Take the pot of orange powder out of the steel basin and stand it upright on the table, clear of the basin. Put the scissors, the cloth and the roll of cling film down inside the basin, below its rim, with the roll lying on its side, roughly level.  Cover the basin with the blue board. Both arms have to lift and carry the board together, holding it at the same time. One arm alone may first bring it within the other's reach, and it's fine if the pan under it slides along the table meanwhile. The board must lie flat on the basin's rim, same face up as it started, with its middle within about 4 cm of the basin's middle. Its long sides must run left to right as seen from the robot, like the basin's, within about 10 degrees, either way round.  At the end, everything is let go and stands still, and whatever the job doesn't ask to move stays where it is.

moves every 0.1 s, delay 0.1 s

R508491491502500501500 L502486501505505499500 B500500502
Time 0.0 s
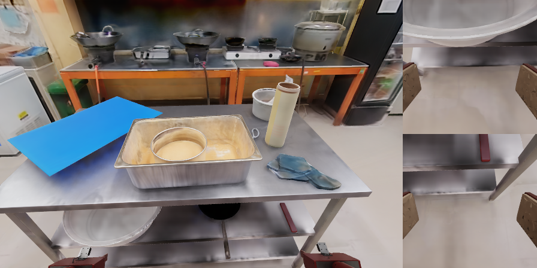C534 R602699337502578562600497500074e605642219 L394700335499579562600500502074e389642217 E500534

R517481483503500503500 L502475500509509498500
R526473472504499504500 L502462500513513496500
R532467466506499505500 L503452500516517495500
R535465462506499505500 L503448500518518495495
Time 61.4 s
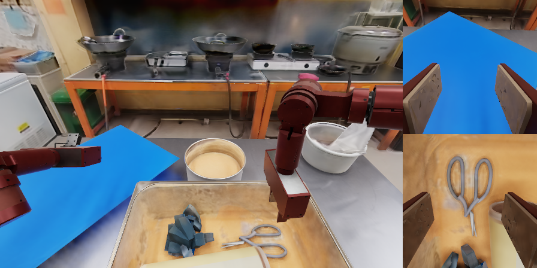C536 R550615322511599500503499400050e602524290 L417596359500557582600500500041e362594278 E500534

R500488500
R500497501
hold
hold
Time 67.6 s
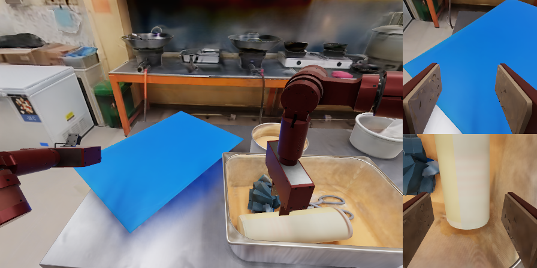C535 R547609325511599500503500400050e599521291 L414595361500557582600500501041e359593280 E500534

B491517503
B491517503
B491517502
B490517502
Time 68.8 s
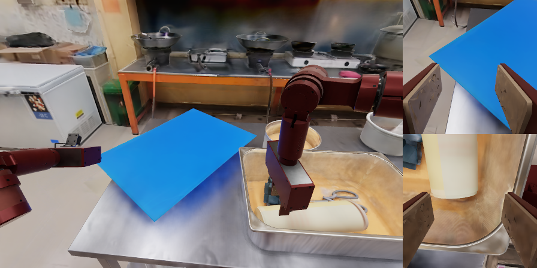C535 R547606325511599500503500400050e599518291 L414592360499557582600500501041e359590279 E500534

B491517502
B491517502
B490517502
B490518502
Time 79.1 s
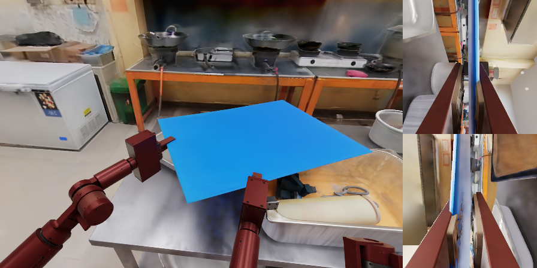C535 R541595336536503593500600497006e582614275 L481596381568502574500400503006e396620270 E500534

R535502467500510500495 L556499489501510500494
R536502469500509500495 L556500489501510501494
R536502471500508500495 L556500489501509501494
R536502472500508500495 L556500489501508500494
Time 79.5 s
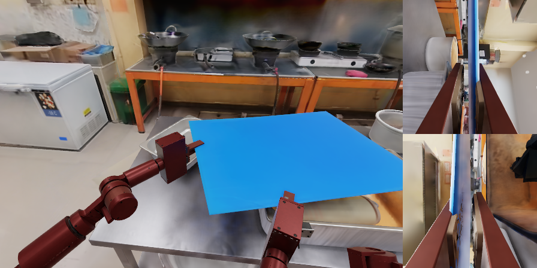C535 R559596320551503586499600497006e586618272 L509597375579502561501400503006e405611279 E500534

R536502473500508500495 L556500488501509500495
R535502474500508500495 L556499489501509501494
R531503478501508500495e513517480 L549502491501507501494
R528505481501506500495e513521474 L544502492502506501495
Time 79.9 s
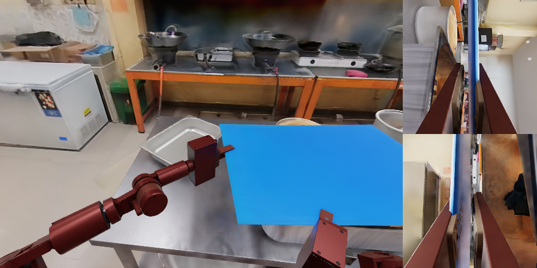C535 R572597310560503580500600497006e592621269 L530598371586502552501400503006e413600286 E500534

R518519487500504500495 L529514495502505501494e525460514
R509528493 L515526497502503501494
R504525497e510516474 L506523499
R501520500e506514475 L501519500
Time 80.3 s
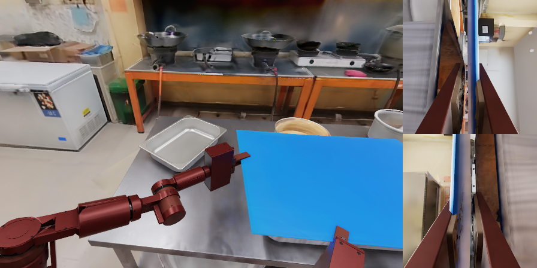C535 R579606305564502577499600498006e598629259 L541607369588502547501400503006e422586292 E500534

R500516500 L500515500
R500512500 L500512500
R499506500 L500506500
hold
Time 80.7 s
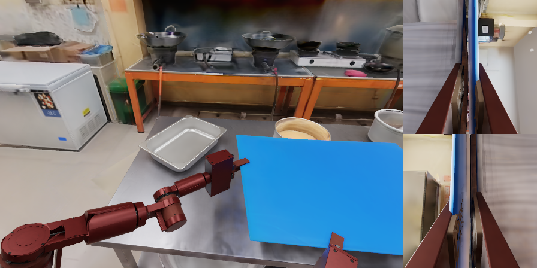C535 R579611305564502577499600498006e599632253 L541611369588501547501400501006e425588291 E500534

hold
hold
R500501500500500500533 L499499500500500501532
R500500500500500500533 L499499500500500500532
R500499501500500500513 L500499500500500499512
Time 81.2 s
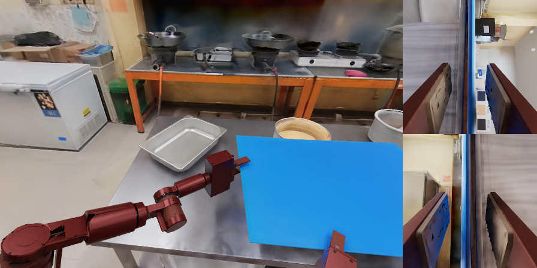C535 R579611305564502577499600498032e599632253 L541611369589502547502400501031e425588290 E500534

hold
hold
hold
R496500489 L488499500
R493499478 L477499499
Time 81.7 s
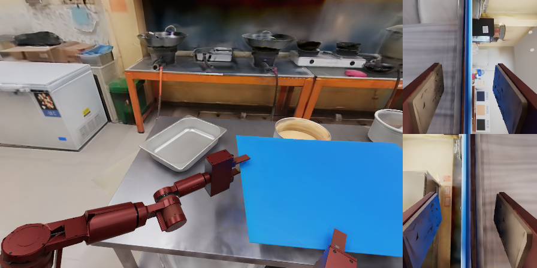C535 R579611304564502577499600499038e598632251 L540611369589501546501400500037e422588291 E500534

R492499473 L470499500
R492500471e487511474 L468499499
R493500476e489511471 L473500500
R495500481 L479500500
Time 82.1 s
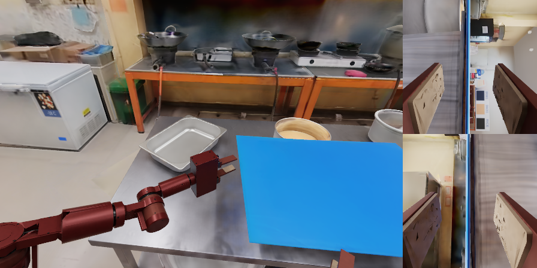C535 R576611293564501577499600499038e595635246 L528611369589501547501400500037e411589292 E500534

R497500490 L489499499
R499500498 L497499500
hold
hold
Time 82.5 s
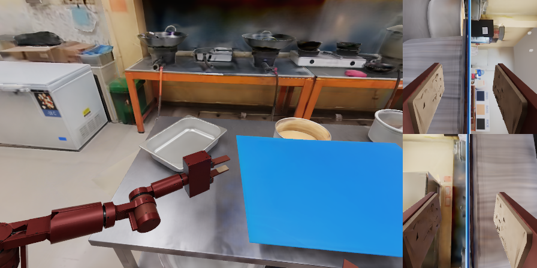C535 R575611290564502577499600498038e593636242 L524611369588501547501400500037e406590292 E500534

hold
hold
hold
hold
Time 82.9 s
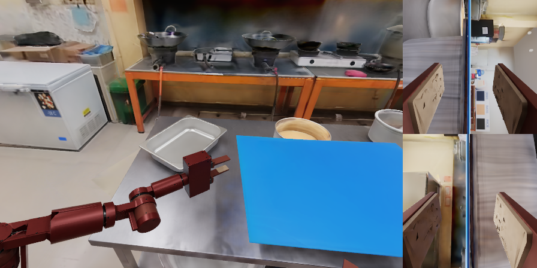C535 R575611290564502577499600498038e593636242 L524611369588501547501400500037e406590292 E500534

hold
hold
hold
hold
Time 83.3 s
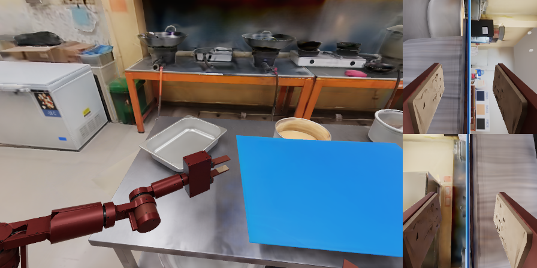C535 R575611290564502577499600498038e593636242 L524611369588501547501400500037e406590292 E500534

hold
hold
hold
hold
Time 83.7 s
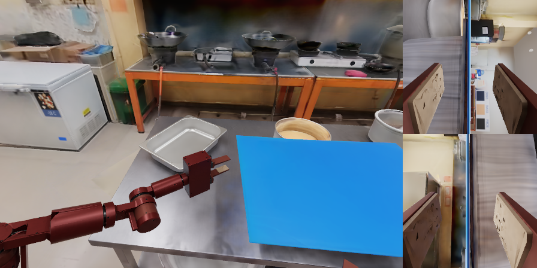C535 R575611290564502577499600498038e593636242 L524611369588501547501400500037e406590292 E500534

done
